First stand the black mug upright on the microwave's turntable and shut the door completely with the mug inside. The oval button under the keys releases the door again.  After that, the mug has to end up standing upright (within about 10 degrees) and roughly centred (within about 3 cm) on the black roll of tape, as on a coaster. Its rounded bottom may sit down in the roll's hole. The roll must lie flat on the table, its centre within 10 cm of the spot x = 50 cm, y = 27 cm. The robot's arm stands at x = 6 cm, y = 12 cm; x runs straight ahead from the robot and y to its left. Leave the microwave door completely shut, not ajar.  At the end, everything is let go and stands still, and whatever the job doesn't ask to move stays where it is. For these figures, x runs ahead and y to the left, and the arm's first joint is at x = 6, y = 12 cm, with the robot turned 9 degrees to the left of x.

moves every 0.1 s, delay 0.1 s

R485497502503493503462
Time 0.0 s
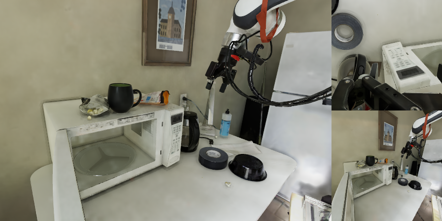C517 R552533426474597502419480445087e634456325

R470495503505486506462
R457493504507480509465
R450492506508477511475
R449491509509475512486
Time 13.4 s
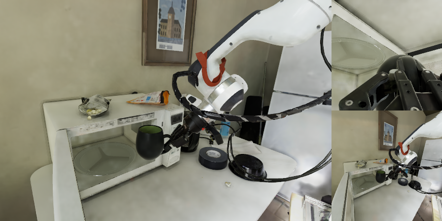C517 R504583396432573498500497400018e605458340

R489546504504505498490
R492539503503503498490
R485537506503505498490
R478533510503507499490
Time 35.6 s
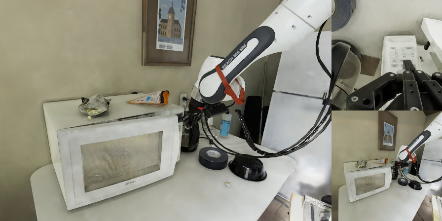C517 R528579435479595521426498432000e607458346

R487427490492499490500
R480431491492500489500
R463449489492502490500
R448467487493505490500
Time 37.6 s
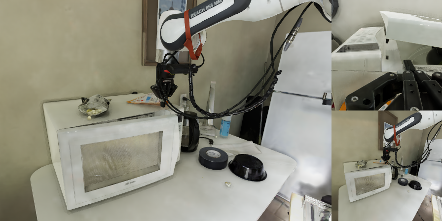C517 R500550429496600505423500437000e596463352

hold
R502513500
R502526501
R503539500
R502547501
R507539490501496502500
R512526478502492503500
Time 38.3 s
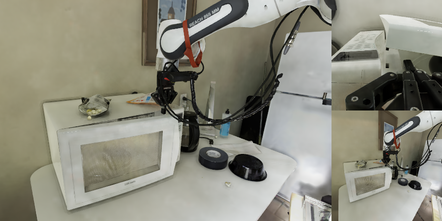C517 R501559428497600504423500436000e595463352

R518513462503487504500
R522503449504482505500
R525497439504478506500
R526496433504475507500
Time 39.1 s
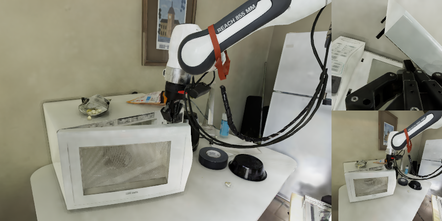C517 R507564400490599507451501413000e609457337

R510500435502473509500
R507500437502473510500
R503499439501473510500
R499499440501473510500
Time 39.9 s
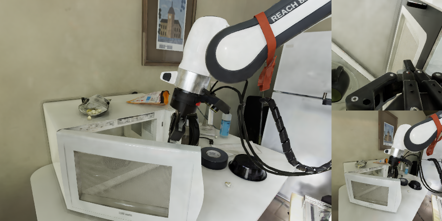C517 R505564362476597498503499400000e623455325

R486504486499481514540
R486508524498489518540
R489513558497495521540
R490518576497498521537
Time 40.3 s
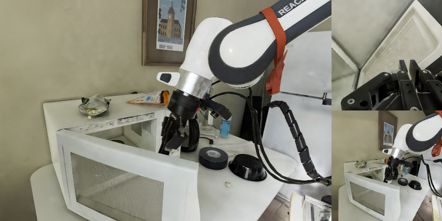C517 R500564356466593491522498402017e623455327

R487522578498501520528
R483524576499504520518
R476527572501509518508
R471531570502514516500
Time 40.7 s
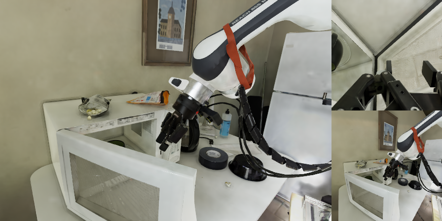C517 R497568376447583485521496402050e617455334

R469536564504519513500
R469539559505522510500
R471541554506524506500
R474542551506525504500
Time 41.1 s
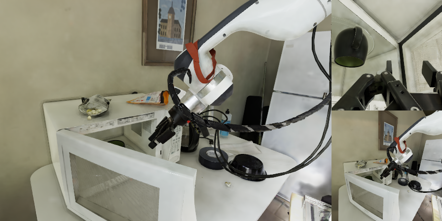C517 R488575391432573494504496400049e602459339

R478539546506524502500
R483536542505522501500
R490530536505518499500
R496525532505515498500
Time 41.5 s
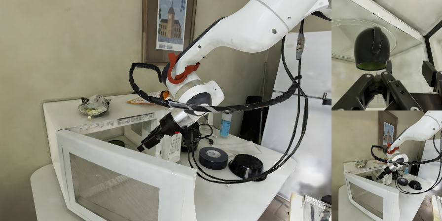C517 R479584400427567509483495402049e587464342

R503518525505510497500
R508513519505507496500
R512509515504505495500
R514508512504504495500
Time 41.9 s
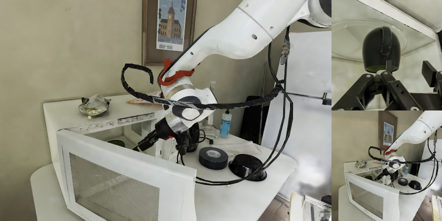C517 R475587404426566515476496403049e581468343

R515507511504504495500
R516508511504504495500
R513507508503503495500
R509506505502502497500
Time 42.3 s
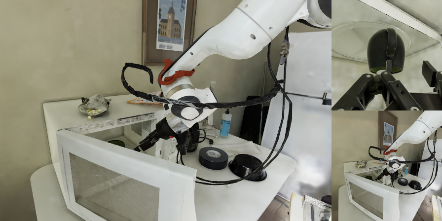C517 R477588406428567518474498404049e581468343

R505504502
R502502501
hold
hold
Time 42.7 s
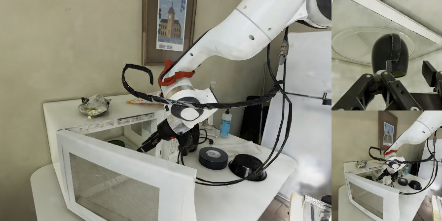C517 R479589407430568520472500404049e580468343

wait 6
R490515504499503499500
R481531509499507498500
R476542512499509497500
R474549513500509496500
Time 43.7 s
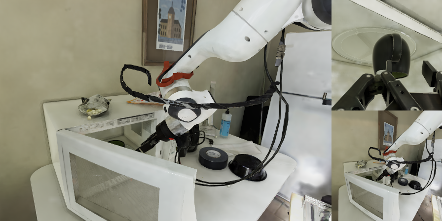C517 R477592408430568522469499405049e577471343

R477544513500507496500
R481536512501506496500
R487522511501504497500
R492511509501503498500
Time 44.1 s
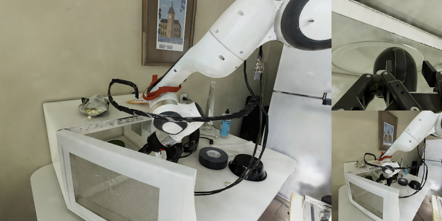C517 R471605410434571526463500407049e566479343

R496504507
R499500505
R500500504
R501501502
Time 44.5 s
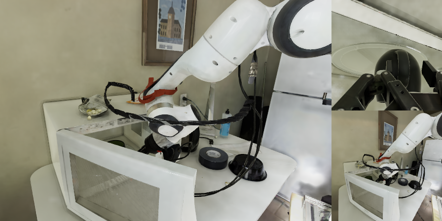C517 R470605411435571527462501407049e564482343

hold
R500502500
hold
hold
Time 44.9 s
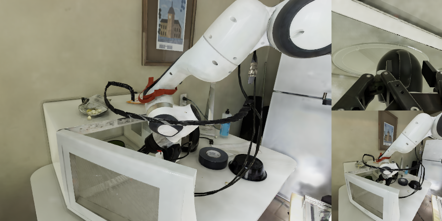C517 R470605412435571528461501408049e564482343

hold
hold
hold
R494506503
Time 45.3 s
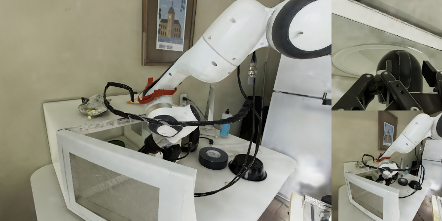C517 R470606412435571528461500408049e563483343

R487513506
R482518508
R479521509
R479521510
R478519511
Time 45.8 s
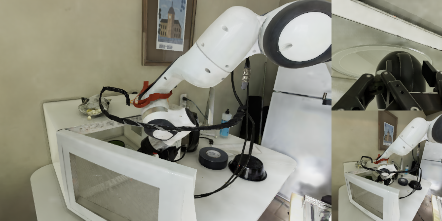C517 R465609413435571528460500408049e560487343

R484513509
R490508507
R495504504499500500460
R498501503499500500460
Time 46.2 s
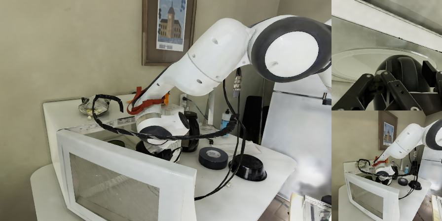C517 R461613415436571529460501408048e556492344

R499500502499499501460
R499499502499499501463
R498499500499499501474
R498498499500499501481
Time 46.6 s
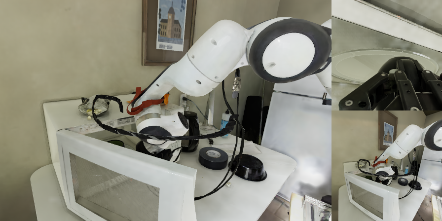C517 R461614416436571528460501408018e556492345

R499498499500499501481
R499498498500499501481
R499498498
R499498498
R499498498
R499498498
R504492497
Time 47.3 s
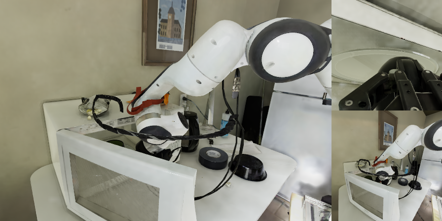C517 R461614416435571528460500408019e556492346

R510485496
R521478491
R531470486500498500490
R541471481501494501490
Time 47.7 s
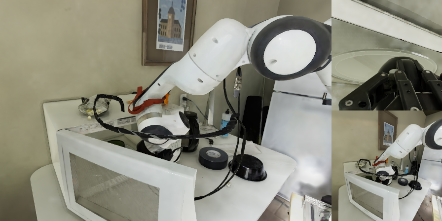C517 R463613415436572527461500408019e558490345

R547474478501491502490
R543479480500491502490
R546484478500490502490
R547485477500488501490
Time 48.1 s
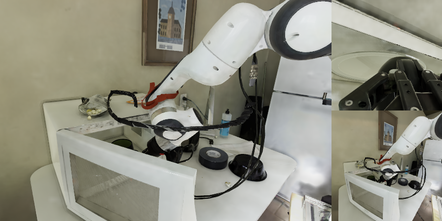C517 R473609411434571523467500406019e564482344

R541486479500489501490
R542485479500488502490
R540484480501488503490
R539484482501489503490
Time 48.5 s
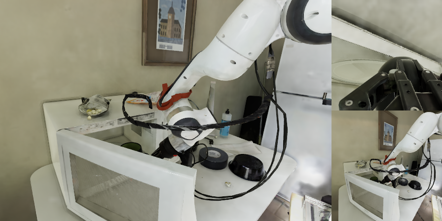C517 R484609405432572515478500402019e571475343

R530485488501493503490
R525484490500494503490
R521485491500494503490
R519486492500494503490
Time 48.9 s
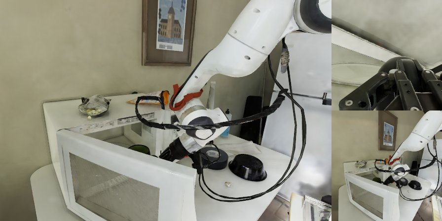C517 R492609401431571510486500401019e576471344

R518486494501495503490
R517487496501496502490
R515487497501497502490
R514487497500497503490
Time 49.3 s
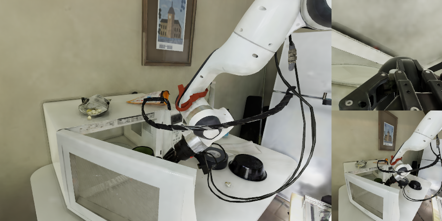C517 R496609398430571506491500400019e579469344

R513487498500497503490
R512487498500497503490
R510487500501498503490
R507487501
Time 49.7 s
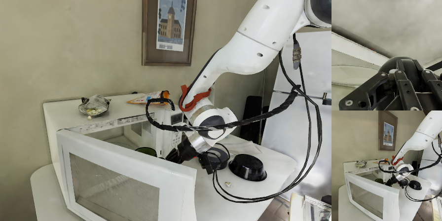C517 R499608397430571504494499400019e581468344

R505487502
R504487502
R503488503
R503489503
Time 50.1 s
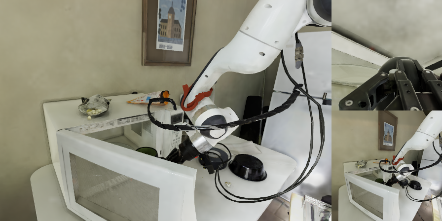C517 R500608397429571504495500400019e582467344

R502492502
R502496500
hold
hold
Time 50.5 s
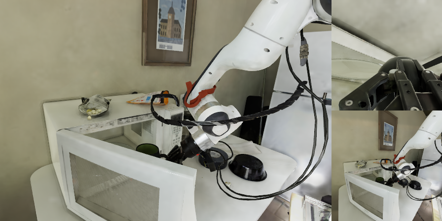C517 R501605398428569504495500400019e585466344

R499502500
R499502500
R498502501
R498502501
R498502501
R498502501
R498502501
R498502501
R518504502500498499490
R538505504500496498490
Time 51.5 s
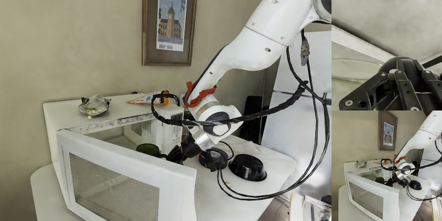C517 R501605397428569504495500400019e585466344

R556507507499495498490
R568505508499494499490
R570502511499494500490
R569500513500494501490
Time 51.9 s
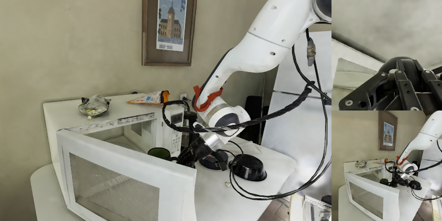C517 R515609400431573499501500400019e588465347

R564501518500494502490
R560504522500495503490
R557508526500495503490
R556512530500496502490
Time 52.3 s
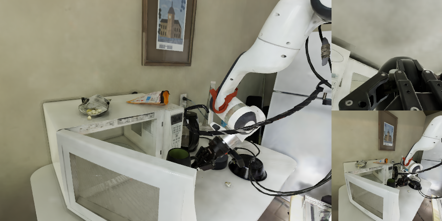C517 R535611407431573495508500400019e593464352

R555517531499496501490
R553521533499495501490
R539527527499496500490
R527532522500497500490
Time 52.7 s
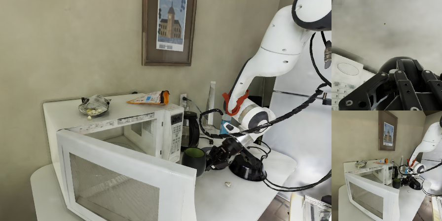C517 R552615416431571492512500401019e593467359

R513533512
R504533506
R499524504
R497515504
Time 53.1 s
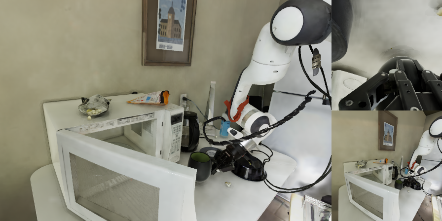C517 R558623419432572490514500401019e588473366

R497507505
R497501506
R499500504500502501531
R499500502500501501531
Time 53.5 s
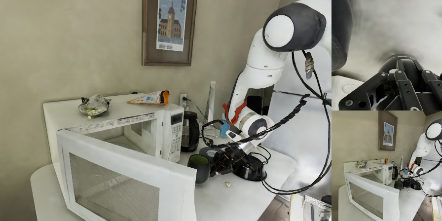C517 R557626419431572490515500401019e586476368

R500500500500500501531
R501502498500500500522
R502503497500500499512
R502503497
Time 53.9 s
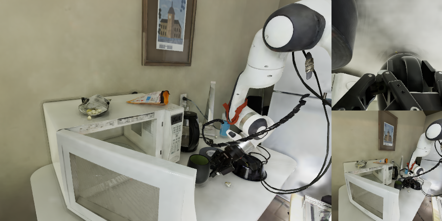C517 R556625421430571491514500401048e586476369

R502503497
R503503497
R503503498
R503503498
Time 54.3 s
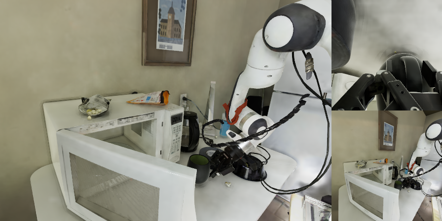C517 R556625420430571490514500401049e586476369

R502502499
R502502500
hold
R517483503
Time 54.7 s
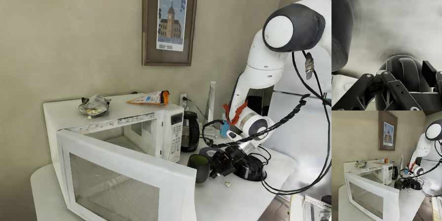C517 R557626420430571490514500401049e586476369

R533466505
R538443505500500498460
R535423505500501498460
R520409501500502498460
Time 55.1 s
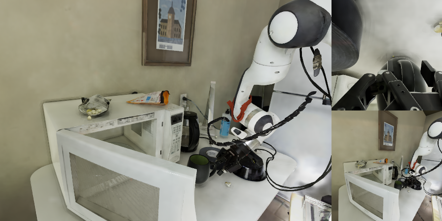C517 R566621422434574490516500401041e592472366

R508402496500502497464
R499409490500502498474
R495418487500502499484
R495436486499503500494
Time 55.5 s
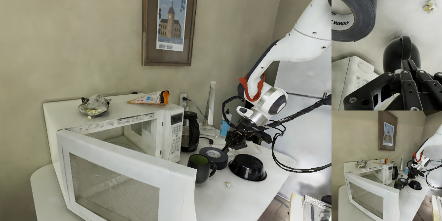C517 R571597425439579491516501401002e614459352

R498451486
R499471488
R501485489
R502495491
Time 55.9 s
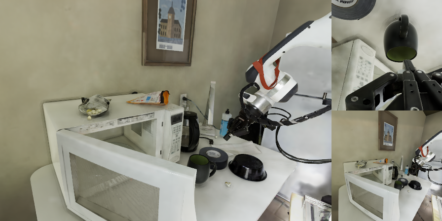C517 R570583424438578493514502401000e632456340

R502499492497501498500
R501500493498500498500
R501500494
R501499495
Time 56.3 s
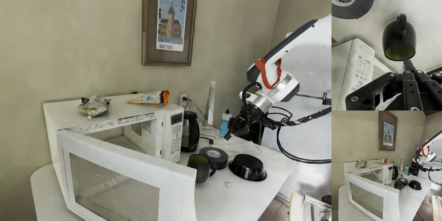C517 R570583423439579492514501401000e633456339

R501498497
R501498498
R500498499
hold
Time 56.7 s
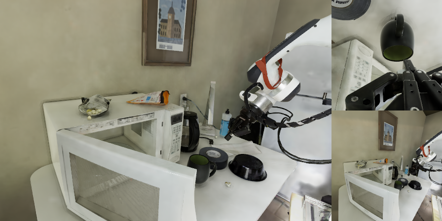C517 R571582422439579492514500401000e634456338

hold
hold
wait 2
R481491484500500498500
R462481468500500496500
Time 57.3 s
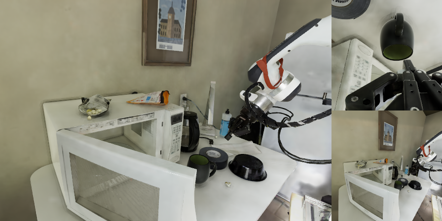C517 R570582421439579492514500401000e635456337

R444470454501500495500
R436463447502500496500
R437461444502500497500
R440462444501500497500
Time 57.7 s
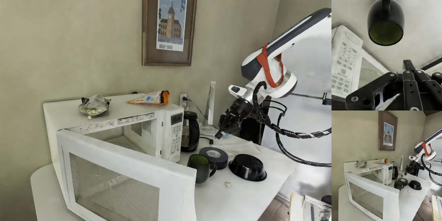C517 R554575410445583491515499401000e639457330

R441465445501501496500
R440467445501501495500
R438468445501500495500
R437469445500500495500
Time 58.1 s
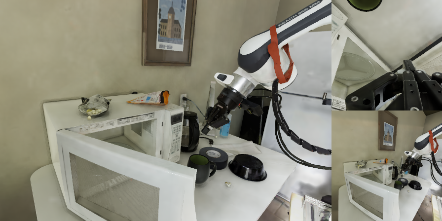C517 R536563393448585493515501401000e643458321

R435468447500500495500
R433468448500500494500
R435471444499499493500
R436476439498499492500
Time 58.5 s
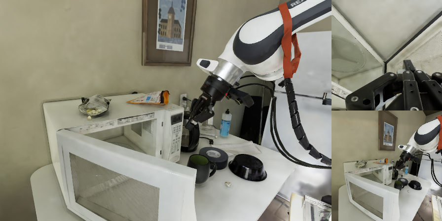C517 R518552377452588496514503401000e641458317

R443486430497499490500
R449494424497499488500
R455501419497499487500
R460504416498499486500
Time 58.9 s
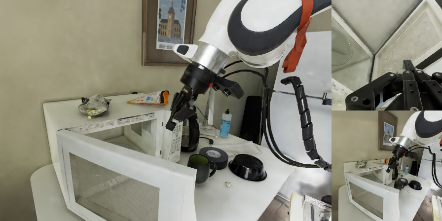C517 R503546357459591497515504401000e636457316

R462506415498499486500
R463506414497499486500
R469522431497499488500
R475538449496499490500
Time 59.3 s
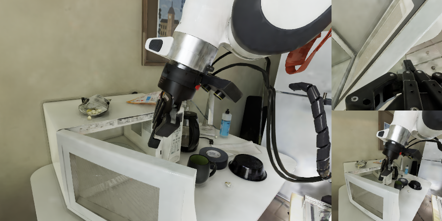C517 R493547333469595500515505401000e628456316

R484548474496500492500
R489551490496500494500
R491543497496500497500
R494536499497499498500
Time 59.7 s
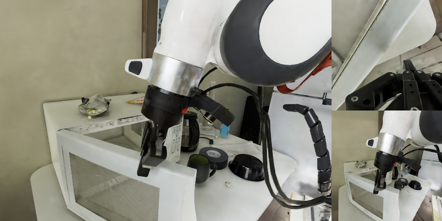C517 R490558324475597499515503401000e619455319

R496524499497499499500
R497514498
R497508498
R498505497
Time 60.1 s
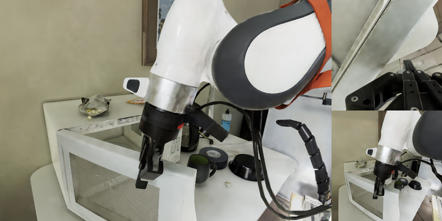C517 R489564325475597497515501401000e614456322

R498505497
R498505497
R498504498
R498502498
R498500498
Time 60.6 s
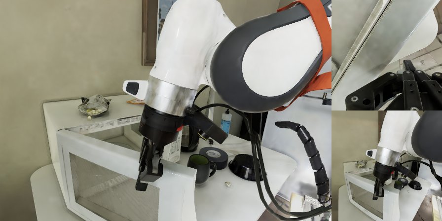C517 R489566325476597497515501401000e614456322

R498498498
R498498499
R498498499
hold
